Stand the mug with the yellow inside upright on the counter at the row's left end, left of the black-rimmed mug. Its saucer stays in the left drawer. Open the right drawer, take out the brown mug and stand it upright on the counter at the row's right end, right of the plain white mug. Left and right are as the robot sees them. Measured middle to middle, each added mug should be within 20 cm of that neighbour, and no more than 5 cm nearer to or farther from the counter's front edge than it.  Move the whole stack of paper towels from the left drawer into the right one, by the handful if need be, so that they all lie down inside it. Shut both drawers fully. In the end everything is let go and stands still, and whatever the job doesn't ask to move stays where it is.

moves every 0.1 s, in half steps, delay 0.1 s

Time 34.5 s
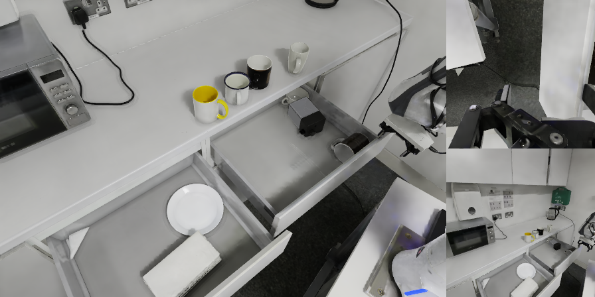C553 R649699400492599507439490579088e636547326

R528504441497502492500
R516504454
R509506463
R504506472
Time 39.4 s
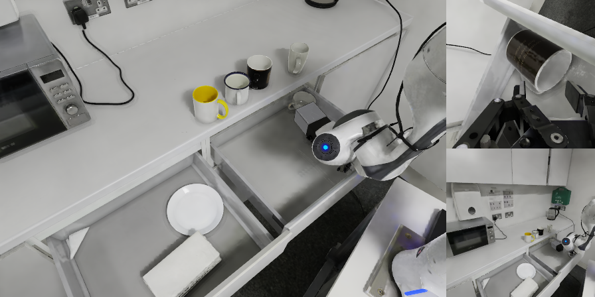C553 R615699398556569546481565427053e616550328

R481490522
R481490522
R485492518
R490498511
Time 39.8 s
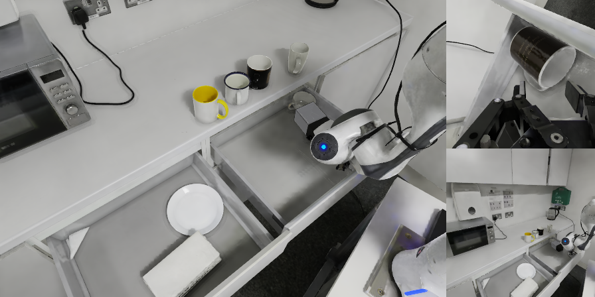C553 R613698400556568548483566427053e616551328

R497502504
R500506498
R503506496
R503504496
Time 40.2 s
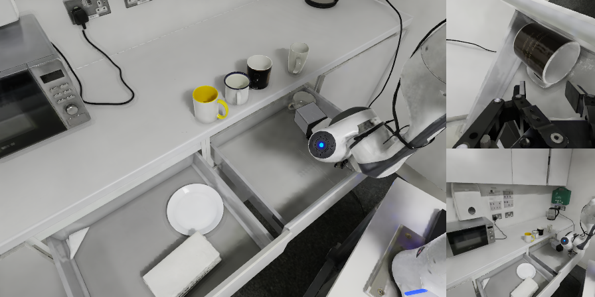C553 R612698401556568548482566427053e615551329

hold
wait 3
R513512510
R527526522
R540542532
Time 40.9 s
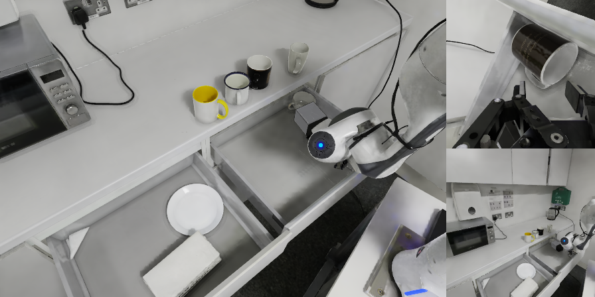C553 R613699401556568547482566427053e615552330

R551552541
R545556538
R536556533501500506500
R525550528501500508500
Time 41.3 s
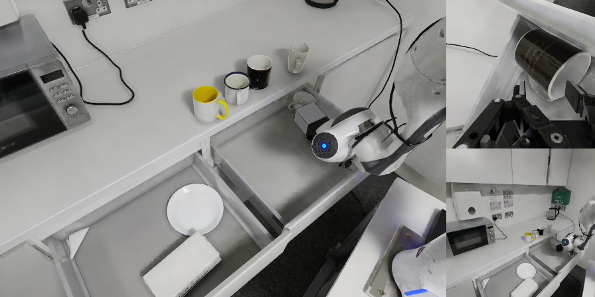C553 R620704406559566548485567427053e614555336

R519546525501500510500
R512534518499500510500
R507524511499500510500
R501516506501500508500
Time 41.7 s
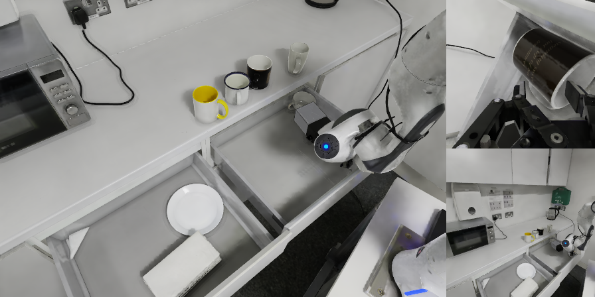C553 R623708409559566547484567427053e612558340

R499512504501498508500
R500510502501498508460
R500512502501498508460
R502510500499500508460
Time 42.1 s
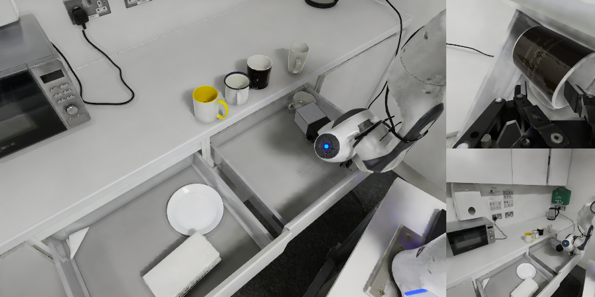C553 R623709409557566548484567427041e612558341

R502508498499502506460
R502504498500502502470
R500502498500500502478
R494484497498500500480
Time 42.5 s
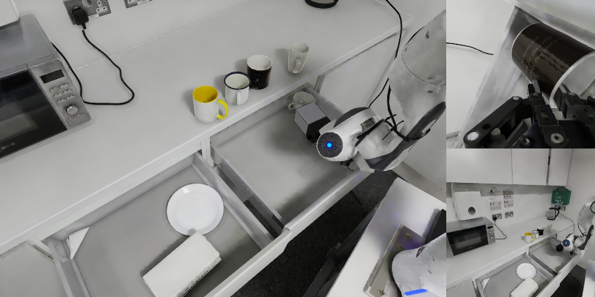C553 R623709410556567548482567428020e613558341

R488464498498500500480
R479438503498500500481
R473414506496500499483
R466388510496500499486
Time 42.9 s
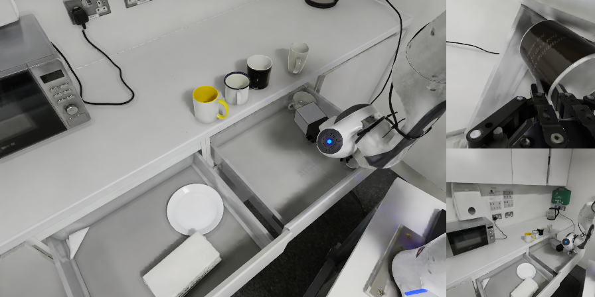C553 R621704413556567549481567428010e615556338

R462366511496500499491
R466366512498498498493
R472372510501498496493
R488402500501498492493
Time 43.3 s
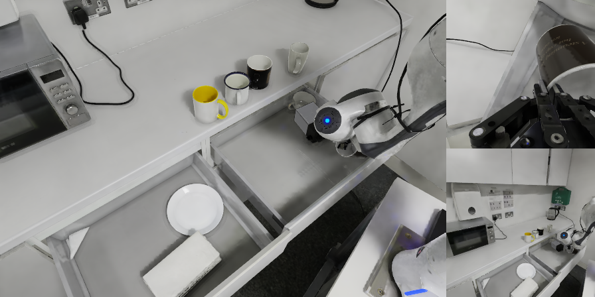C553 R615691417553570547479565427007e619551331

R499434492499498490493
R504456484499498490493
R507468481497500490493
R506470483499500490493
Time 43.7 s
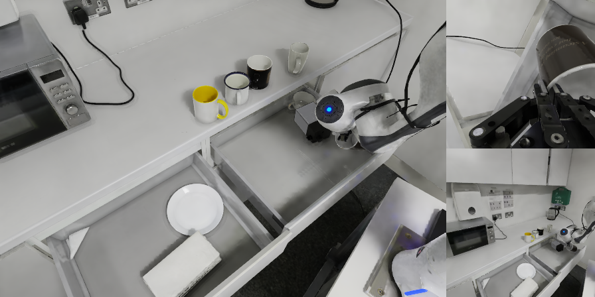C553 R614686417553570548479565427007e621548326

R506468487499500490493
R504468488501500492493
R501474492
R503484494
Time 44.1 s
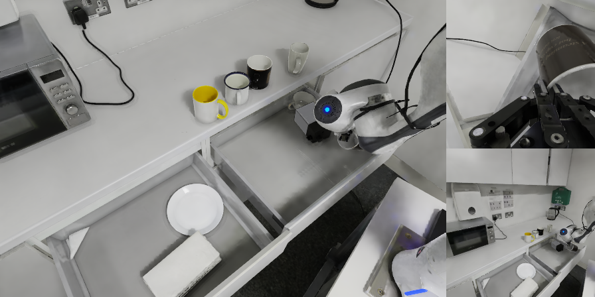C553 R615683416556568548481566427007e622548324

R502494498
hold
R502506502
R499506504
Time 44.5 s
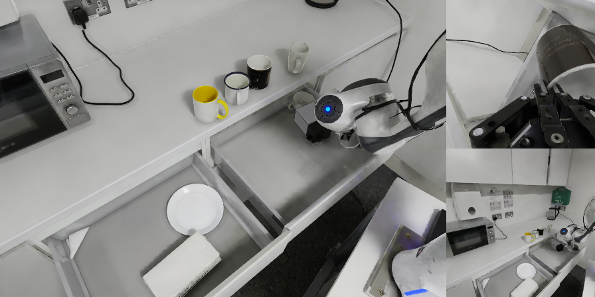C553 R615682415556568548482566427007e622547323

R499506504
R499506504
R499506504
R499506504
R499506504
R499504504
R499502506
R499502506
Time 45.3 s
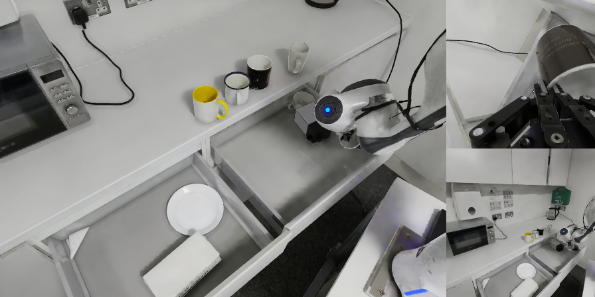C553 R615682415556568548482566427007e622547323

R499500506
R499500506
R499500504
hold
hold
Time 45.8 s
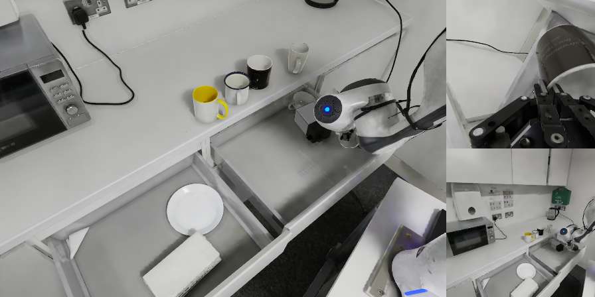C553 R615682415556568548482566427007e622547323

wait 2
R504486515503508510493
R508472529506518519493
R519446557511536538493
R524422576515548551493
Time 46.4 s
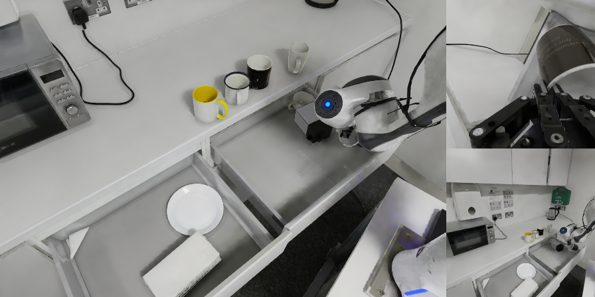C553 R616680419556570544471566431007e624547323

R532398593520556563493
R533386601521560567493
R532380605523562570493
R530382607523562570493
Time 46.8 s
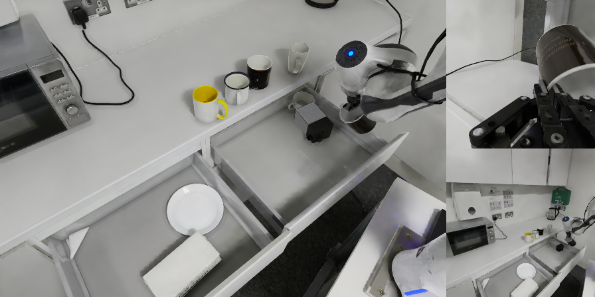C553 R622666433544583534430555455007e628546321

R519390614523560568493
R512398623523558566493
R491418644523552558493
R474436664519548551493
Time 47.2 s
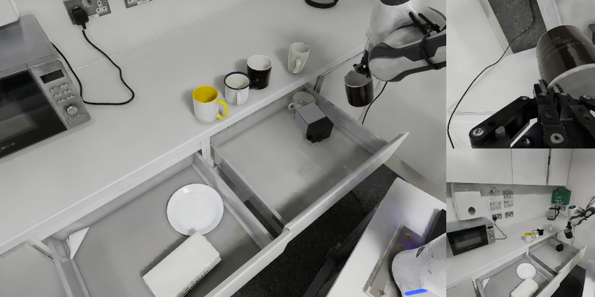C553 R626650449524591533405529489007e631546323

R453464683516538543493
R437486697514532534493
R428504704510526528493
R422510705509524525493
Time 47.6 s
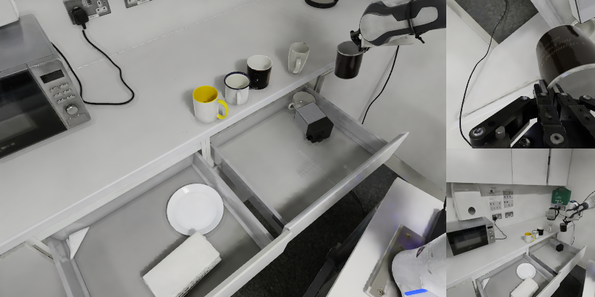C553 R618644476510592537401507510007e626554338

R427516686505522521493
R435514667504520519493
R451534627502514512493
R465552594503510508493
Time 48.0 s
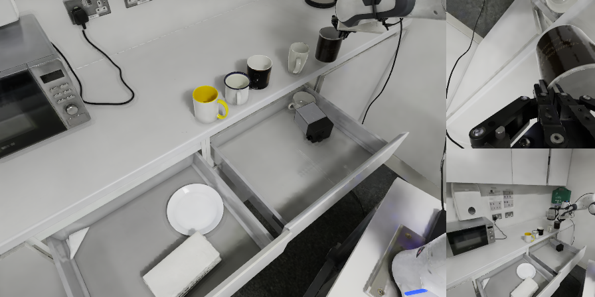C553 R610648495506592538402499518007e621565353

R478552560501506506493
R487542537501504504493
R493522525
R493508521503502504493
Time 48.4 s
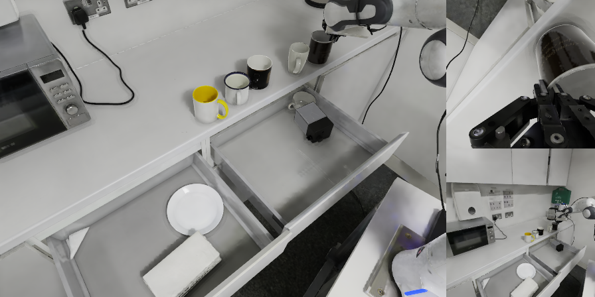C553 R608656500507593537402499520007e619573360

R494506515
R494506513
R494506511503502504534
R494504511503502504534
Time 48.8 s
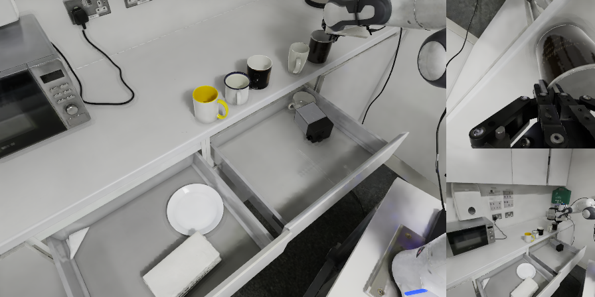C553 R608656501506593537402499520008e619574361

R494504511503502504532
R495506509502502502523
R497508506502500502513
R497508504
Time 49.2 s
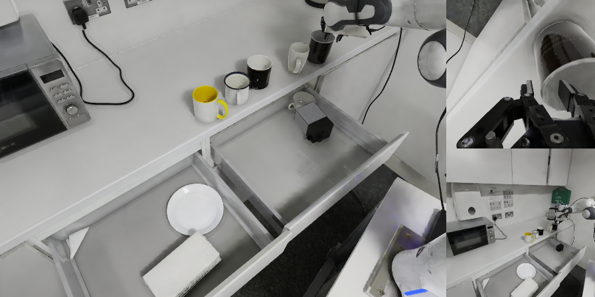C553 R607656502505592538402497521041e620574361

R498504502
hold
hold
hold
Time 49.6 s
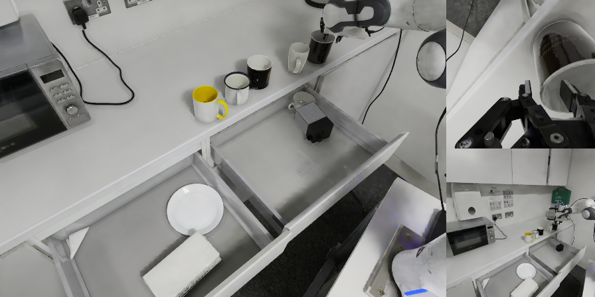C553 R607657502505592539402496521041e620575362

hold
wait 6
R500470484
R498440471
R496426439496492499500
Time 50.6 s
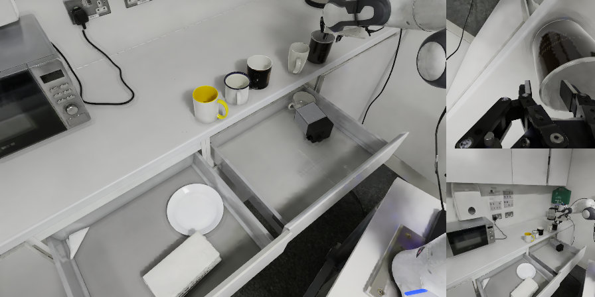C553 R607655503505592540402496521041e620573360

R495422404490484497500
R498444352485468494500
R501466314479456493500
R497486280477444493500
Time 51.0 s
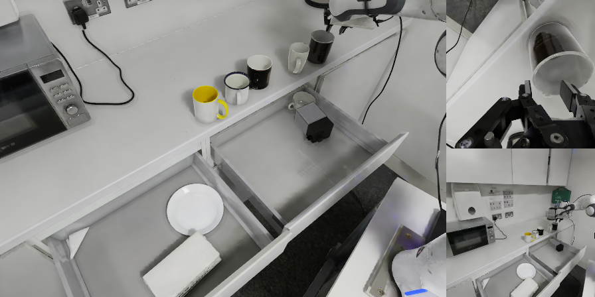C553 R605644493501592538400497509041e622564351

R492496259475438493500
R473504252477432491500
R457510250479428489500
R431520261483426488500
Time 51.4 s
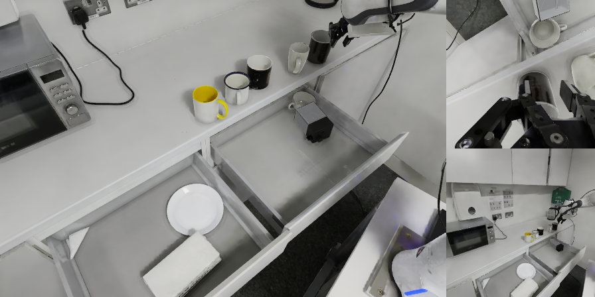C553 R600643464494596528403501477041e626551334

R414530270487424488500
R400536281491424489500
R395538290493424489500
R396538300495422489500
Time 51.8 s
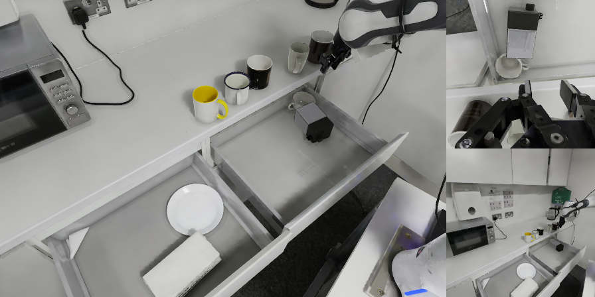C553 R580648431491598518422504438041e628545316

R397536309497422490500
R398534315497424490500
R399534319499424490500
R399534321499424490500
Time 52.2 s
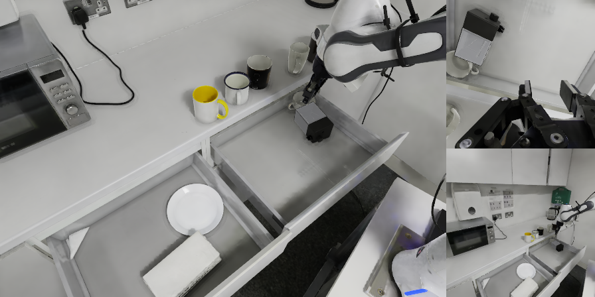C553 R564653407491599512448505415041e629543307

R399534323497424490500
R398534327497424490500
R400534329497424490500
R400536331495424489500
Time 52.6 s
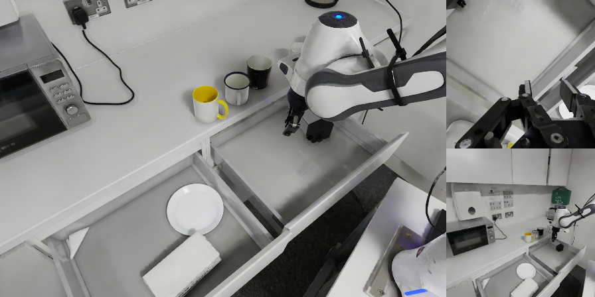C553 R545658381492599507486506401041e627543302

R399536333495424489500
R397542335493428489500
R395548337494430487500
R388554344493436489500
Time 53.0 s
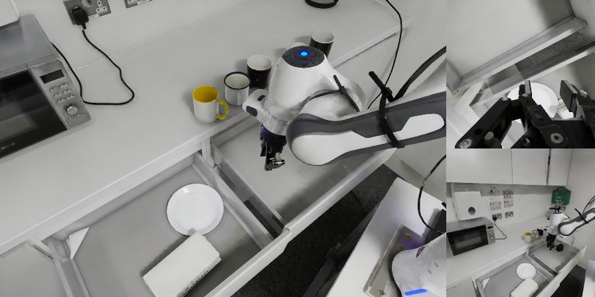C553 R526664351495600503528504404041e622543302

R381560351495440489500
R380568359497446490500
R375576364497452492500
R372586368497460494500
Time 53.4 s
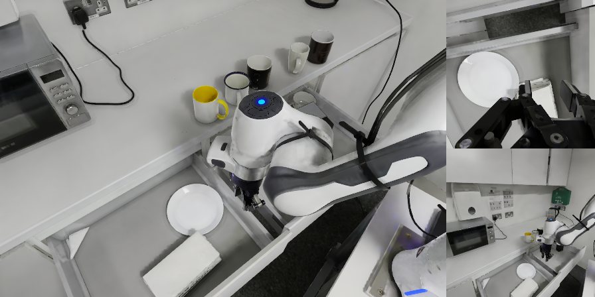C553 R511671329498600500552501414041e612546305

R370592372499468496500
R371594378501474496500
R375596382500480498500
R394580405500486498500
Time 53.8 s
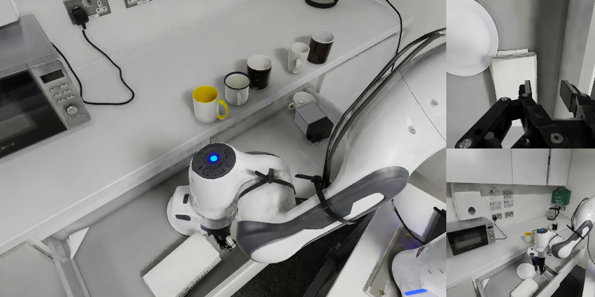C553 R495682308500600499565499424041e597553310

R413568430500490500500
R442544468
R464526495
R481512509
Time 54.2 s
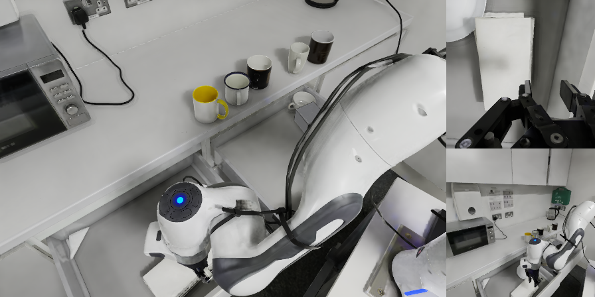C553 R485690298500600497569497428041e586561312

R488506513506502499500
R494504511508500499500
R499506508506500499500
R502506502
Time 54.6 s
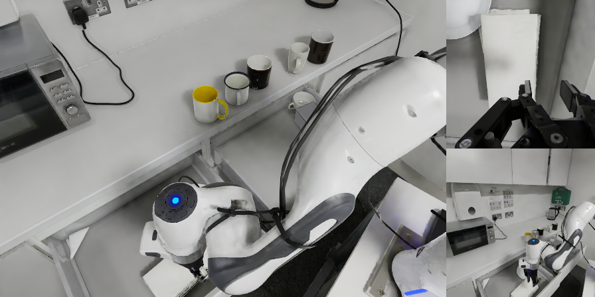C553 R484690299499600499569500428041e584562312

R502504500
hold
hold
hold
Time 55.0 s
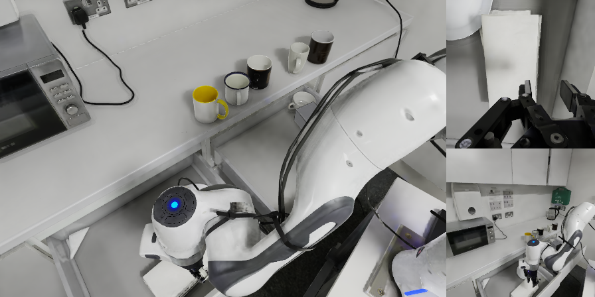C553 R484691299500600500569500428041e584562312

hold
hold
hold
R500524498
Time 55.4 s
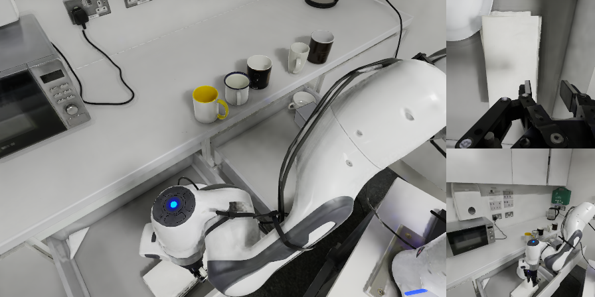C553 R484691299500600500569500428041e583563312

R496548497500502500500
R492582497
R485606494498504502500
R479612491497504504500
R477610491497504506500
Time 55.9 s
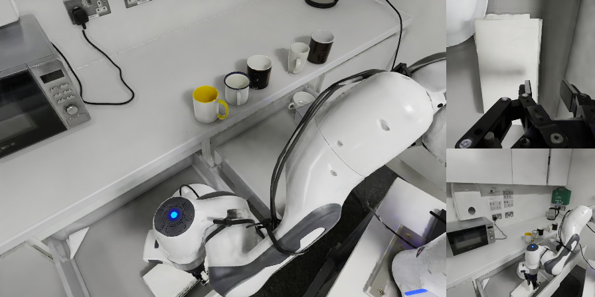C553 R485705299503600501568499427041e577569313

R477584493497502506500
R478558495497502506500
R480528495497502506500
R480508497499502508500
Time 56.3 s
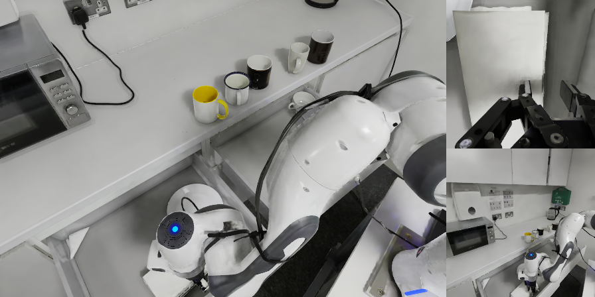C553 R484714299504600500567498426041e573574313

R484500496499500508500
R486502496499500508500
R490504497499500506460
R490504497497500506460
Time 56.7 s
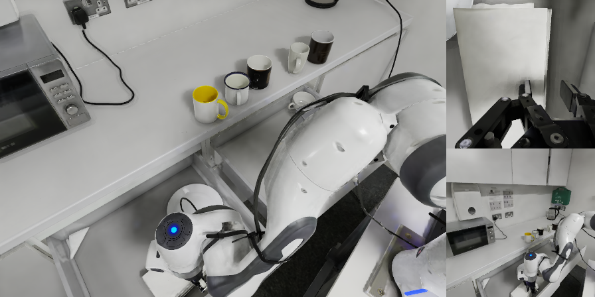C553 R483714299502600501567499426033e572575313

R494504497497500504462
R499504496497500504472
R501504496498500502482
R504504499500500500492
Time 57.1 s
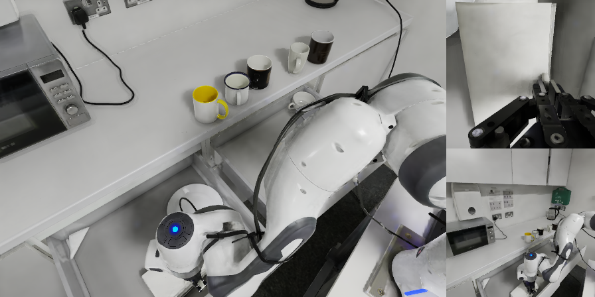C553 R481714299500600500567500426009e572575313

R504502499500500500492
R504502499500500500492
R504502499
R504502499
R504502499
R504502499
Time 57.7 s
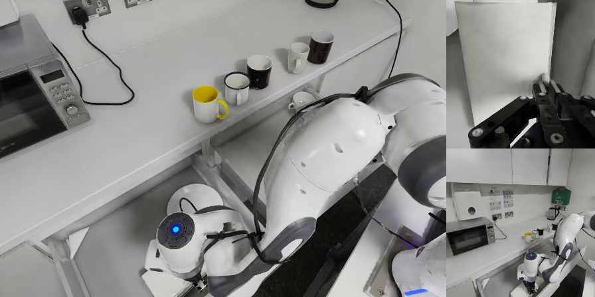C553 R481714299500600500567500426009e572575313

R504500499
R504500499
R504500499
R504500499
R504500499
R499474504
R495446509
R487418518
R480394528
R470380542
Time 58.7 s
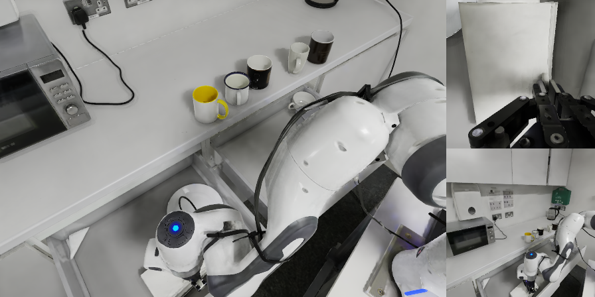C553 R480710300499600501567501426009e573573313

R459378553
R447390565
R440402571495496495492
R438410574495496495492
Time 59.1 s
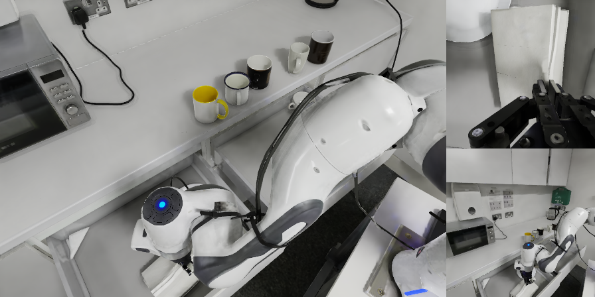C553 R474696308499600503566503425009e577570314

R437412576493496495492
R456396575492496497492
R474382573492496497492
R513392586492498497492
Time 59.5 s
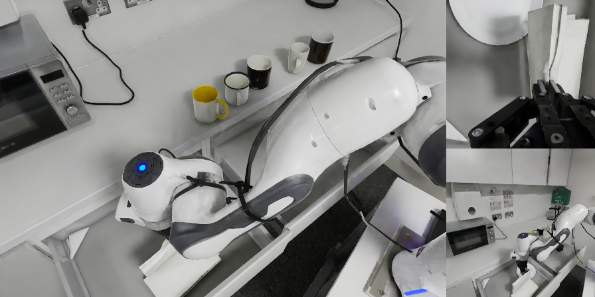C553 R468684320499600503566503425009e578569317

R547400601492498497492
R584426622492498497492
R613448636492500497492
R634466643492500497492
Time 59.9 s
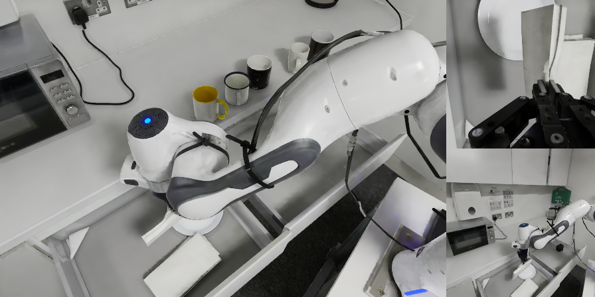C553 R474675338500600502565502424009e585564321

R640474644
R638476642496500501492
R636476641
R633474639
